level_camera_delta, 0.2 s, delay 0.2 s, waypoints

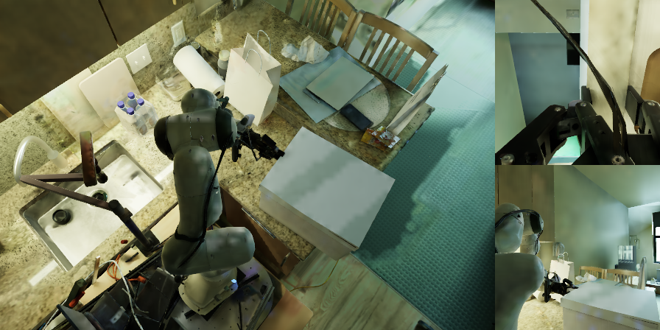R 143 1102 612, 83 1 -56, -1 100 0, 38. Camera 1489, 1 89 46, 100 -1 0

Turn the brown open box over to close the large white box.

R500508500500503499462
